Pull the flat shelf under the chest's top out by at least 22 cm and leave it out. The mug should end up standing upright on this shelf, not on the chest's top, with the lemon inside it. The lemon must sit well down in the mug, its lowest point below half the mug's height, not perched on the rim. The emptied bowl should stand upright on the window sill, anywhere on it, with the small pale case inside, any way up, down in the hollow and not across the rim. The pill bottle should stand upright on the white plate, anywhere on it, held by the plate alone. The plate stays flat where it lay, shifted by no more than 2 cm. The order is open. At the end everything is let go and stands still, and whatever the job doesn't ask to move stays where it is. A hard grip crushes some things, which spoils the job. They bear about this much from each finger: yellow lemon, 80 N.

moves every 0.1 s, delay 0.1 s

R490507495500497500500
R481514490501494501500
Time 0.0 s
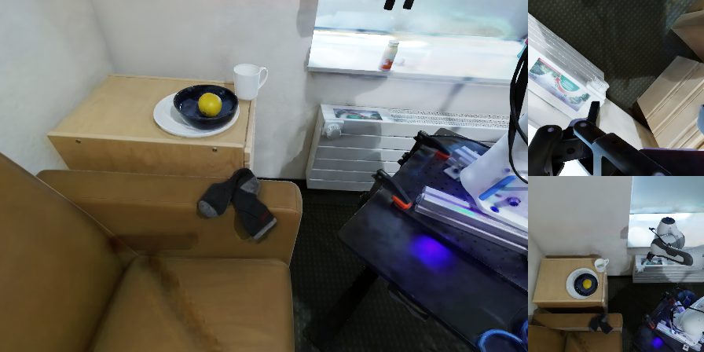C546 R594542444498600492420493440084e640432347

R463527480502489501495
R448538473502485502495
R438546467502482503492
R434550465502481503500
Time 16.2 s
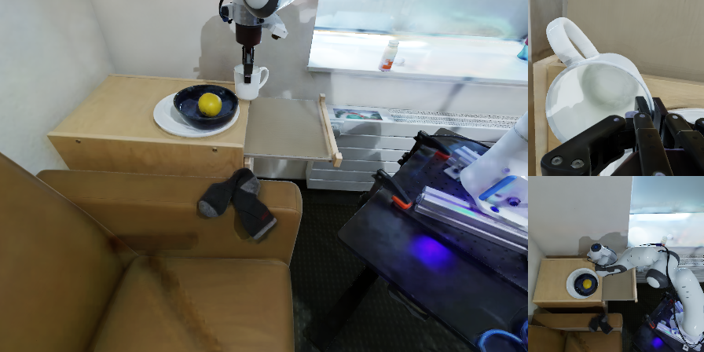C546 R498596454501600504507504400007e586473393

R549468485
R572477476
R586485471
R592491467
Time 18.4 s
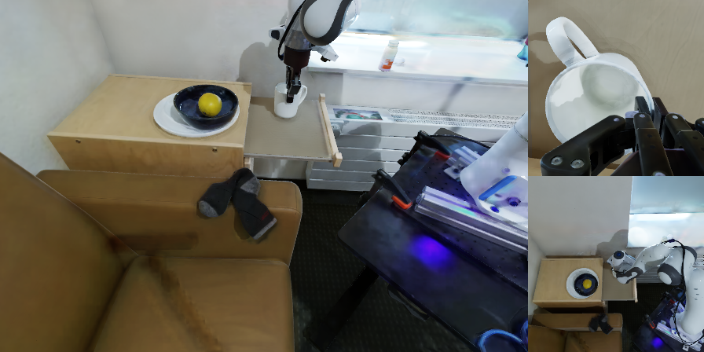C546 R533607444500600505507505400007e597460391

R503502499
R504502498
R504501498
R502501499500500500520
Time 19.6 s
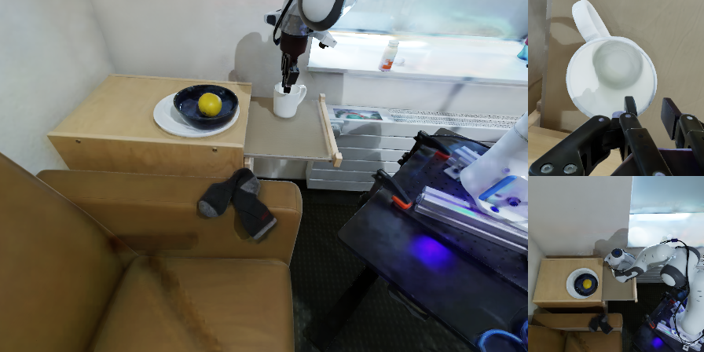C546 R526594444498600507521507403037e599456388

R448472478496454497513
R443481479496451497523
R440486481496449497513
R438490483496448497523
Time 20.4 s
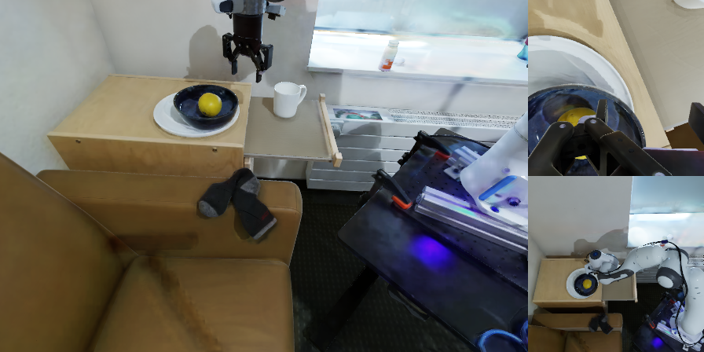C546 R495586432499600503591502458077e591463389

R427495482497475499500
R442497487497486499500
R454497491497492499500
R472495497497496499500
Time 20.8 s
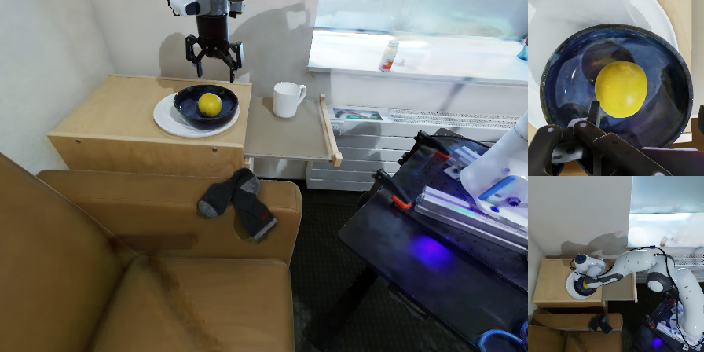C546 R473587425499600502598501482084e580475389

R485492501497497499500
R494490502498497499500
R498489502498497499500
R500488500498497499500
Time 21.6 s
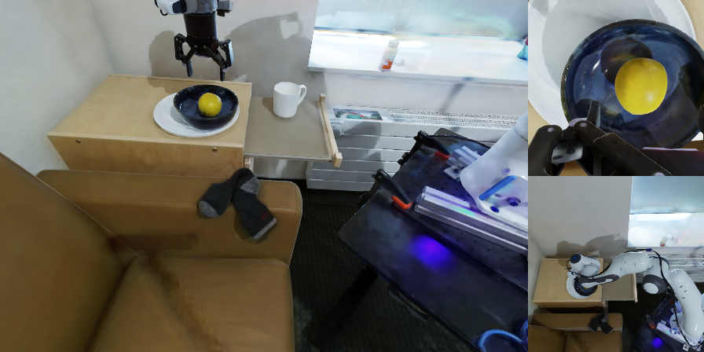C546 R469585426500600501599500484084e577480389

R501500497
R501501498
R501501499
R501501499
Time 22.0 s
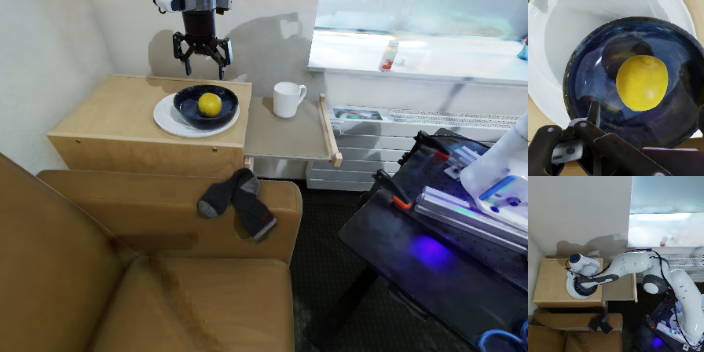C546 R469585425500600501599500485084e577480389

R501501498
R501501498
R500501498
R500501498
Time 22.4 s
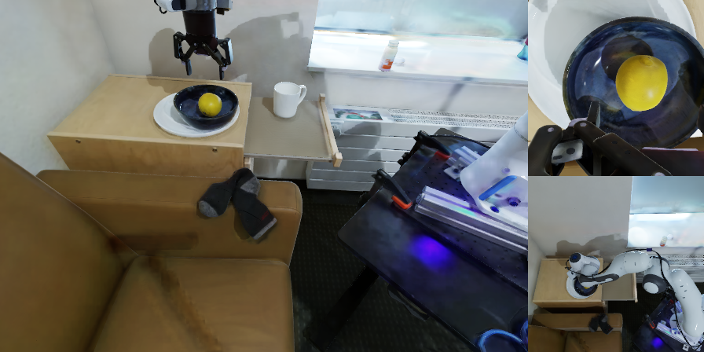C546 R469585425500600500599500484084e577480389

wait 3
R502511499
R504522498
R504536498
R503545500
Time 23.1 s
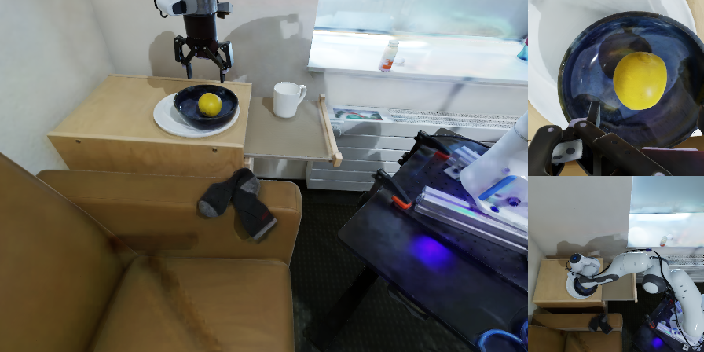C546 R470588424501600499599499484084e577481389

R501543503
R500536505
R498522506503500500500
R497509507504499500500
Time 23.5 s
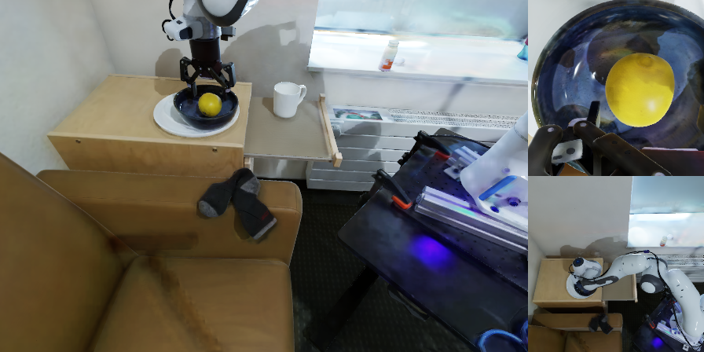C546 R472601422501600496599499484084e576486391

R495501508505499500500
R494498509505499501500
R494498509505499501500
R495498509505499501500
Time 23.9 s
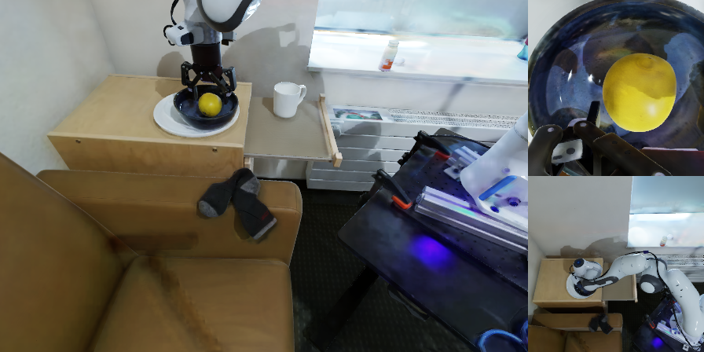C546 R472602422500600496599499484084e575487391

R496498508505499500500
R498499506503500500500
R499499503
hold
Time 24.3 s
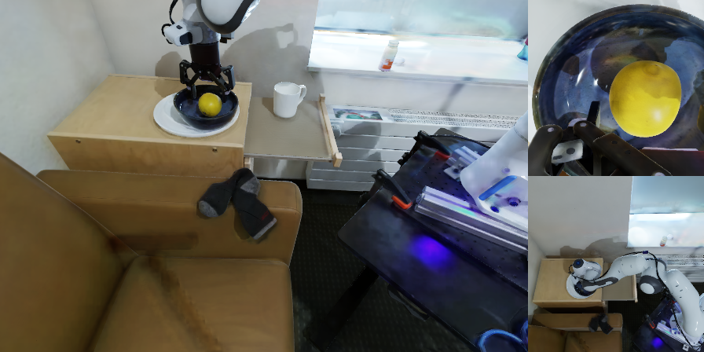C546 R470601424500600499599500485084e575487390

hold
hold
R501500500500501500460
R500500499500501500460
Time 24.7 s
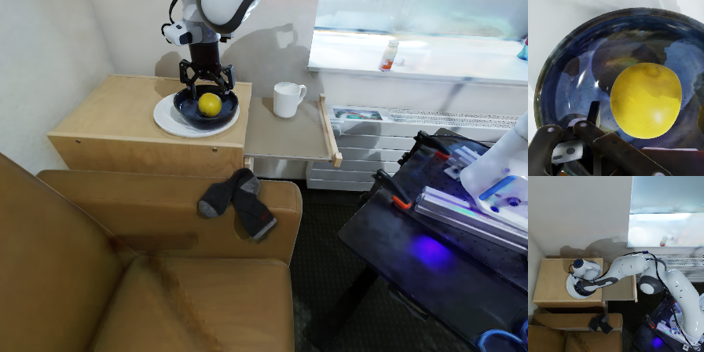C546 R470601425500600500599500485084e575487390

R500500499500501500460
R500500499500500500460
R502501499500500499460
R502501499500500499460
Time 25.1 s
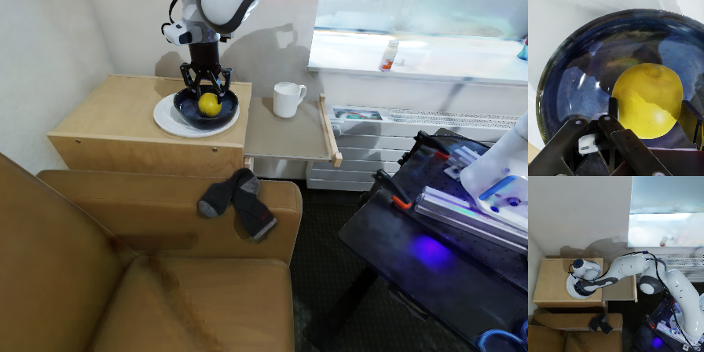C546 R470601425500600500599500485055e575487390

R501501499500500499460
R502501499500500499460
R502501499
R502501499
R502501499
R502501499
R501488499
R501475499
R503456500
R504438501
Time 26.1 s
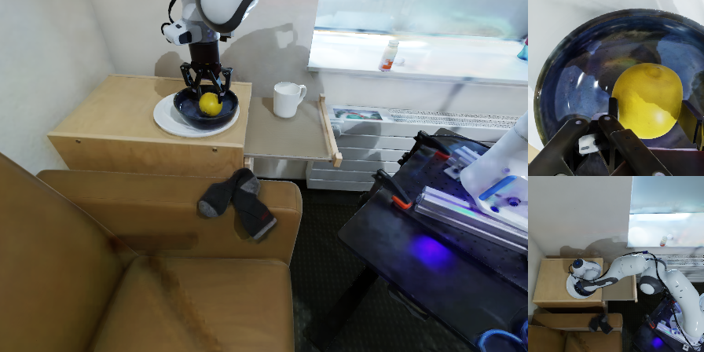C546 R471600425501600501599499485055e575486390

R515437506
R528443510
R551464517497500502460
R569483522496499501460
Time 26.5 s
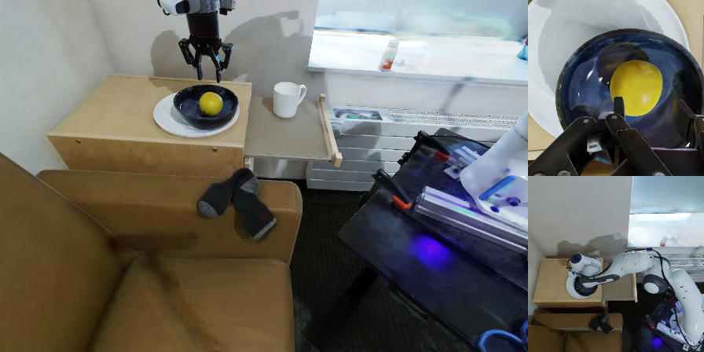C546 R473584429501600504599499484042e579478389

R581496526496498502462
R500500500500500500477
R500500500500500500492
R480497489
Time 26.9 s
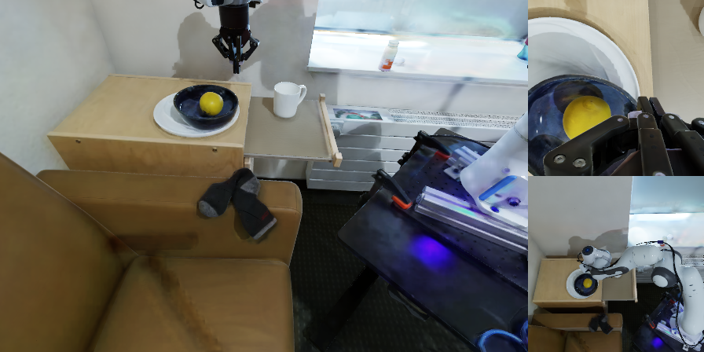C546 R490583438503600503598497482001e588469392

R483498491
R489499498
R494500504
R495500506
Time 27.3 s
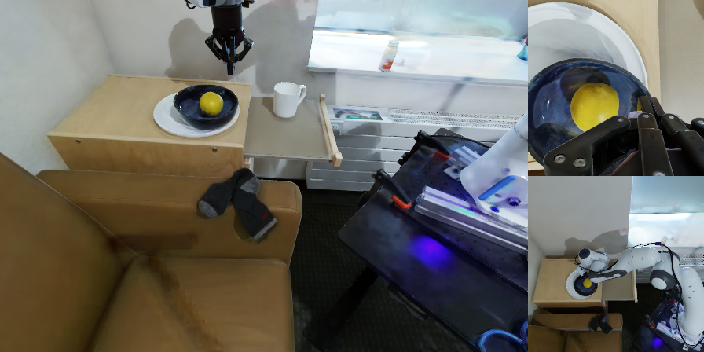C546 R486582434504600504599497483001e586469390

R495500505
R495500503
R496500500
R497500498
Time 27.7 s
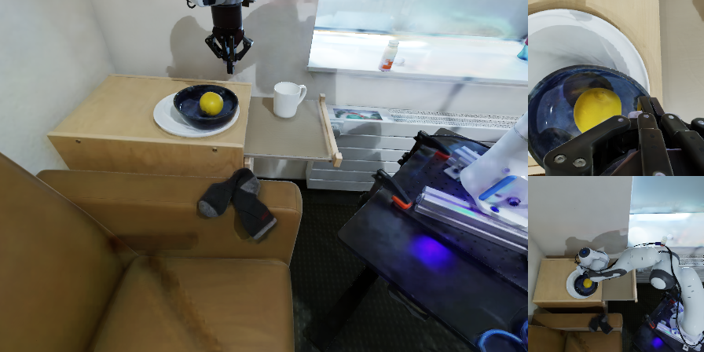C546 R486582436503600504598497482001e586470391

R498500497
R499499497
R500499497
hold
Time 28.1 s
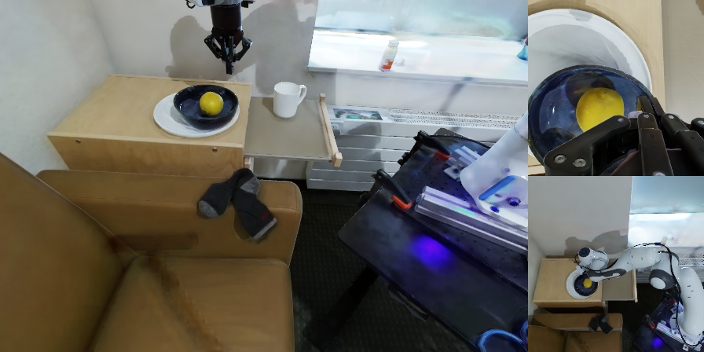C546 R485583436503600503598498482001e585471391

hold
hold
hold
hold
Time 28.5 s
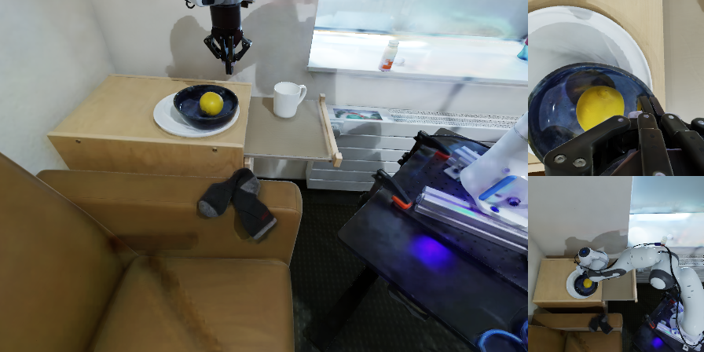C546 R485583436503600503598498483001e585471391

R491502494499500501527
R480505488498499501527
R466510480498499502540
R455515476497499503540
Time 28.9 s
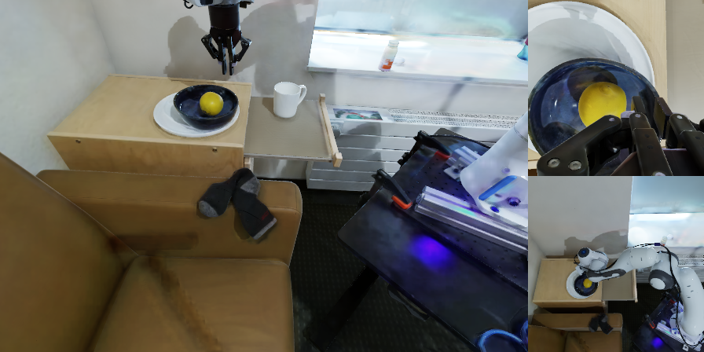C546 R483583434502600502599498483019e584472390

R456516478497499503540
R462516483497500503540
R475511493498502502537
R485507499499502501525
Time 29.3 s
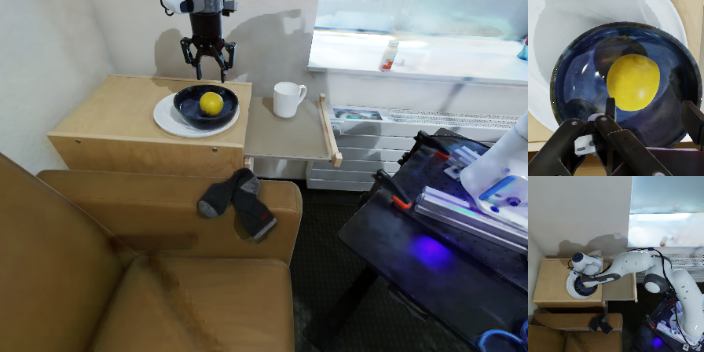C546 R472586426500600500599500487066e579478389

R493503503499503501513
R496501503
R497500502
R498501501
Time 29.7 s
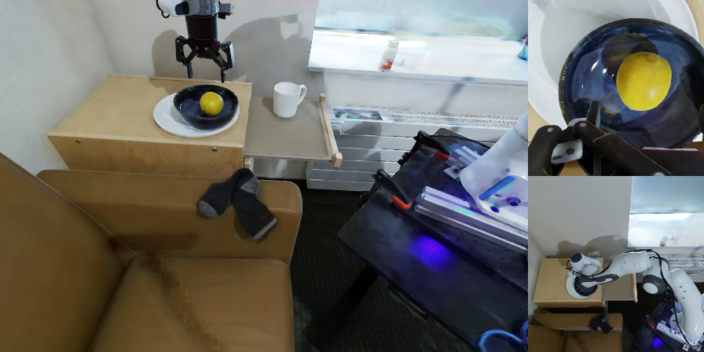C546 R470587426499600499599501486085e577481389

R498501501
R498502500
R499502500
hold
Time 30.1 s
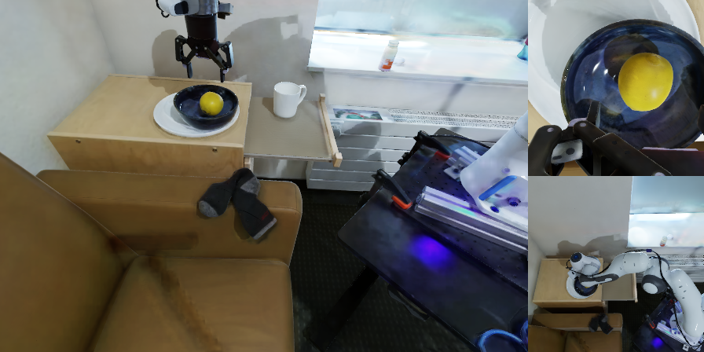C546 R469587426499600499599501485085e577481389

hold
hold
hold
hold
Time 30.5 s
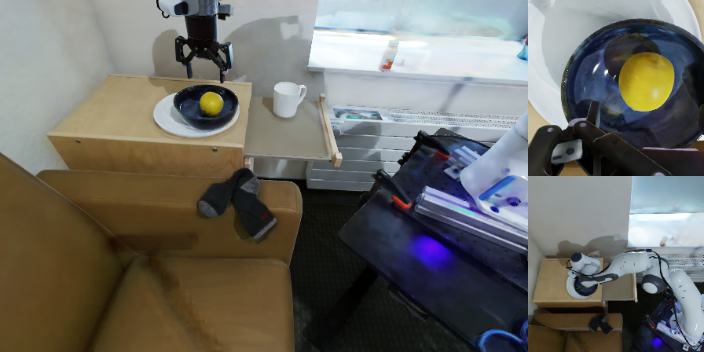C546 R469587426499600498599501484085e577482389

hold
R502504500501505499500
R503508500501511499500
R504515500501518499500
R505522501502522499500
R504530501502519499500
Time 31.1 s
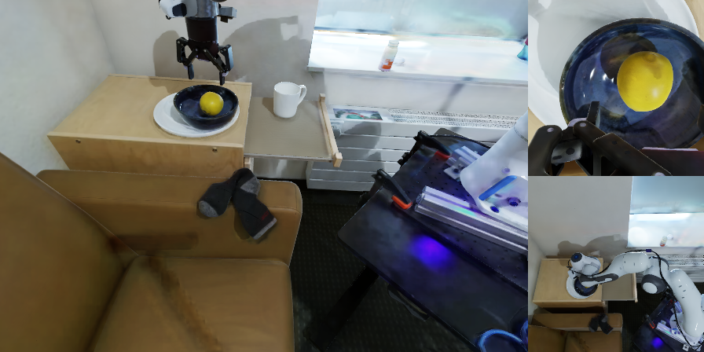C546 R470590426500600498595500469085e576483389

R502536500502514500500
R501535499502508500500
R499531500502504501500
R499520501
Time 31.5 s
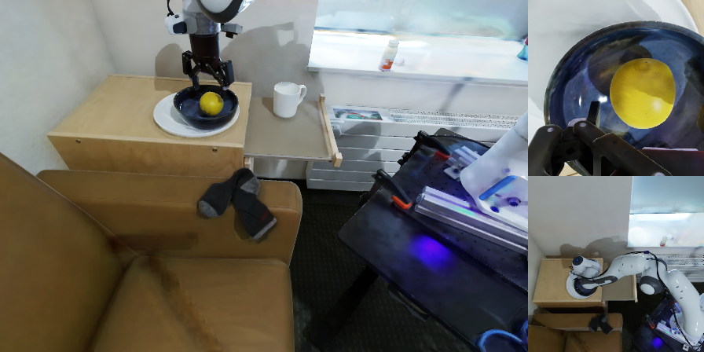C546 R471599426501600498591498458085e575486389

R497509503
R497502504
R497499504
R497499504
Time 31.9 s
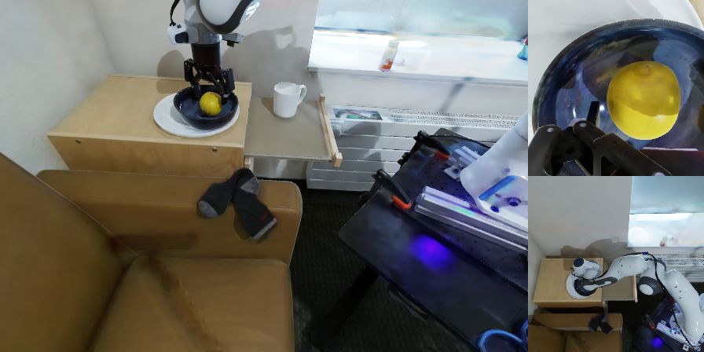C546 R471602426501600498590499457085e574488390

R498499503
R498499502
hold
hold
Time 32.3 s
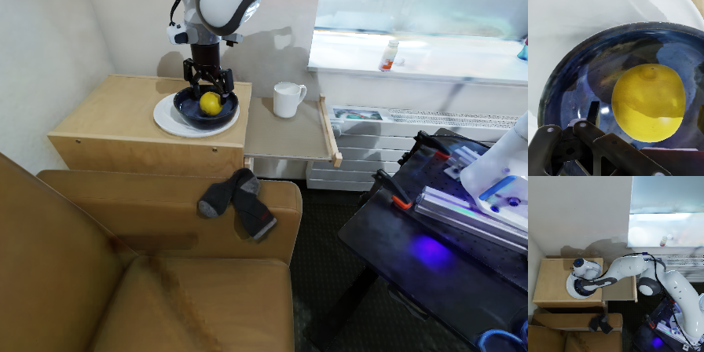C546 R471603426500600500590500457085e574488389

R501498500
R502498500
R502498500
R502499500
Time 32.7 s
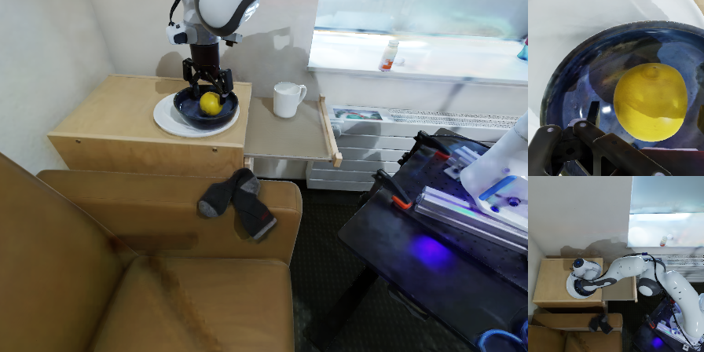C546 R470602427500600500590501457085e573488389

R502499499
R502500499
R503500498
R503500498
R503500498
R503500499
R502500499
hold
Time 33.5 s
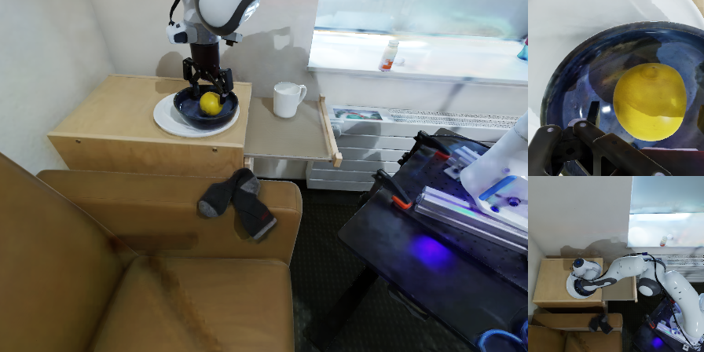C546 R471602426500600500590500457085e573488389

R501500500499500500460
R501500500499500500460
R501500500499500500460
R501500500500499500460
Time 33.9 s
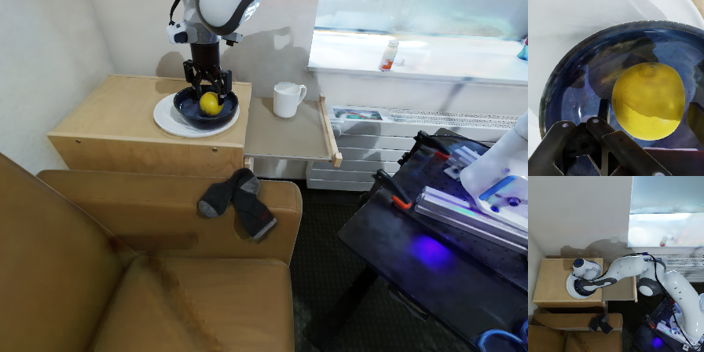C546 R471602426500600500590500457064e573487389

R501501500500499500460
R500501500500499500460
R500501500500499500460
hold
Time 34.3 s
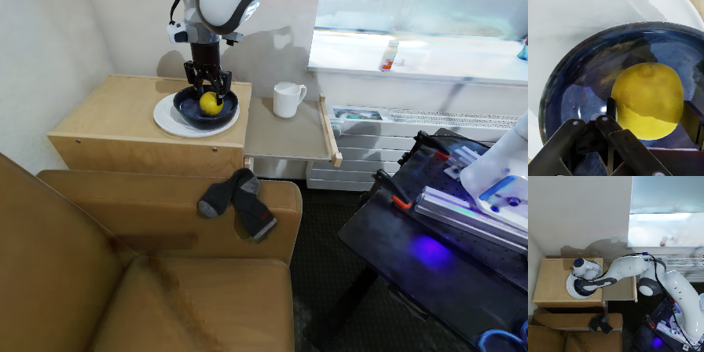C546 R471602426500600500590500457058e574487389

hold
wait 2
R500488500
R500476500
R502457501
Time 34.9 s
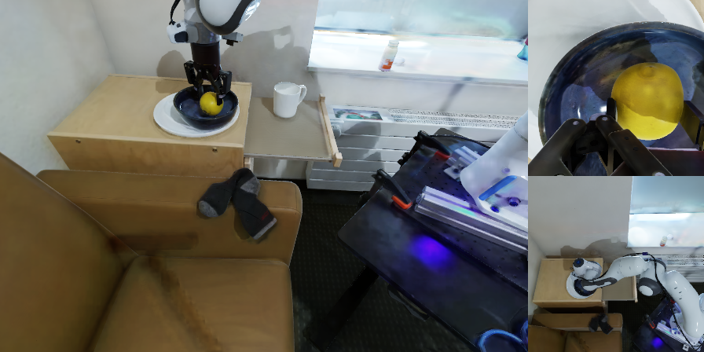C546 R471602426500600500591500458058e574486389

R504440502
R517439506
R528446510
R549466518
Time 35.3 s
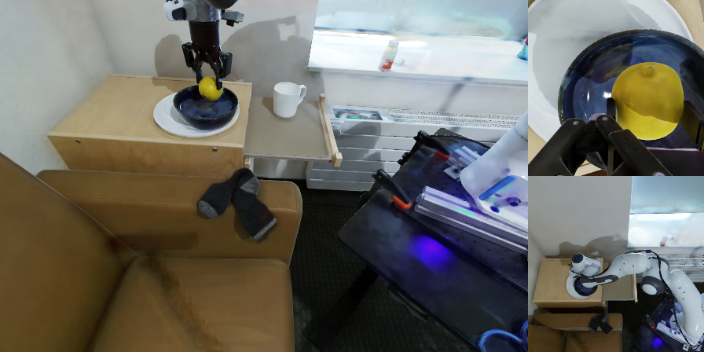C546 R472588428499600501591501458058e577479388

R564483524
R575495529
R578499531
R578499530
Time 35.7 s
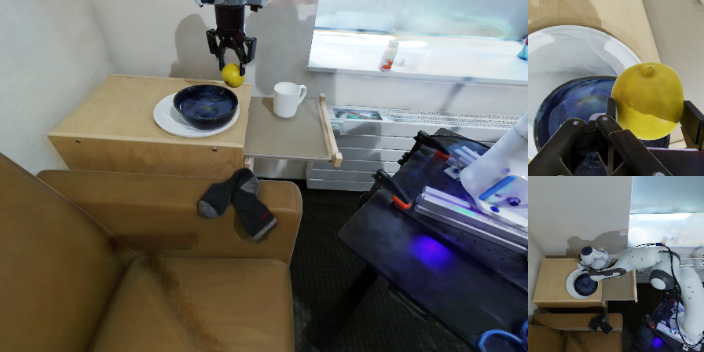C546 R490584437501600500591499458058e587468390

R576497529
R572495528
R569494528
R558495525
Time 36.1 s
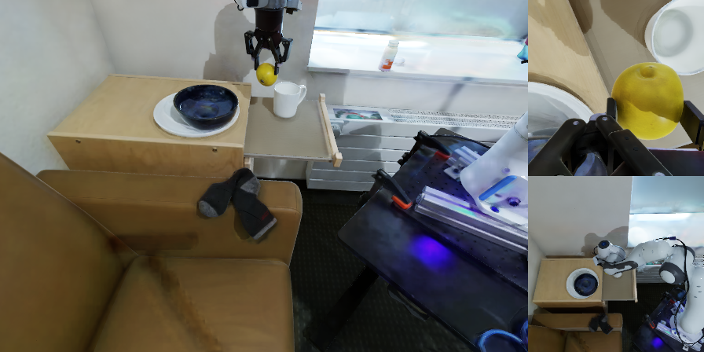C546 R515586448502600499591498458058e599460393

R549497522
R530502515
R514507510
R501504506
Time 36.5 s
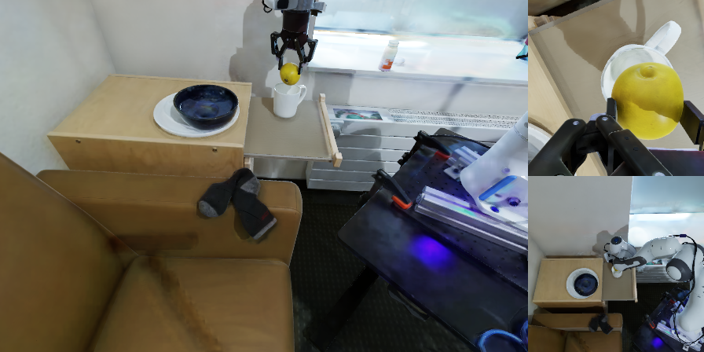C546 R532588454502600499591498458058e607456393

R493500505
R490496506
R490495507
R490494507
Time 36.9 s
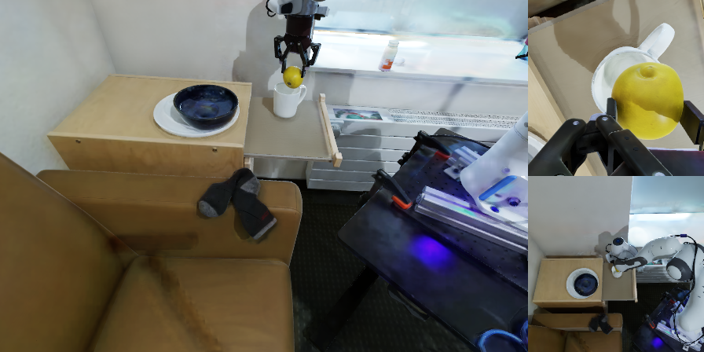C546 R534590453502600498591498458058e607456394

R490494507
R491495506
R493496505
R495496505
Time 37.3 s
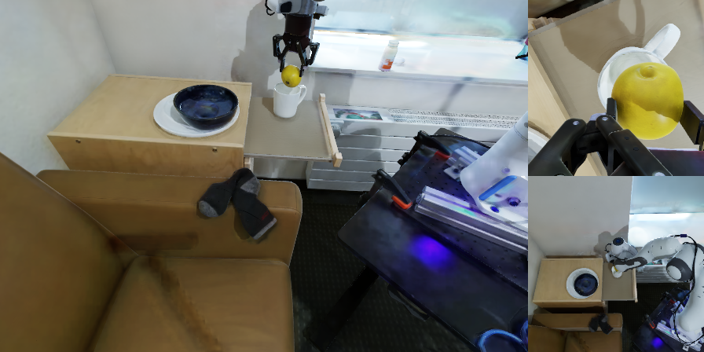C546 R532590454500600500591500458058e607456394

R497497504
R499499502
hold
R502501499
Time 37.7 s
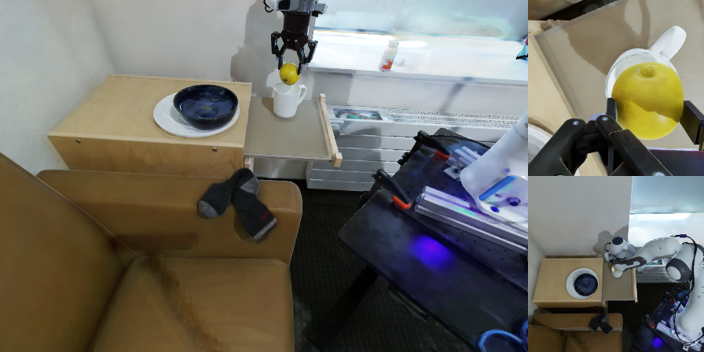C546 R531588456499600501591501458058e607456393

R501501499
hold
hold
hold
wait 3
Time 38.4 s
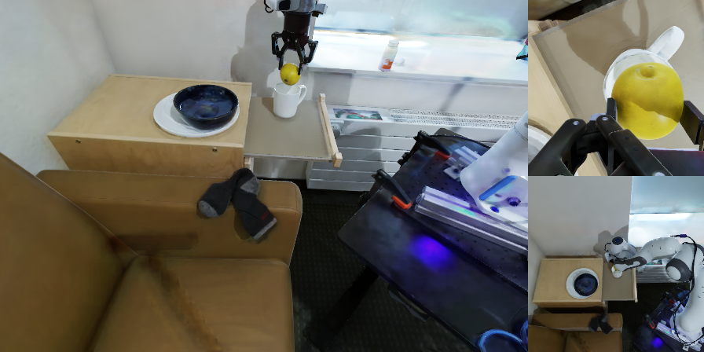C546 R531589455500600500591500458058e607456393

hold
R499510500
R499519500
R499527500
R498533501
R497533503
R496531505
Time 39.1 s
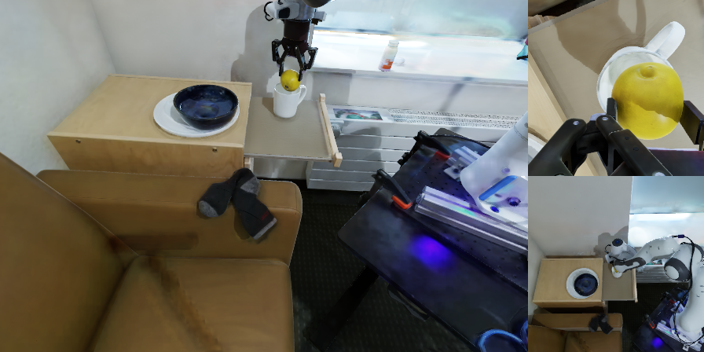C546 R532594454501600498591499458058e605458395

R496526506
R496521507
R497515507
R498512506
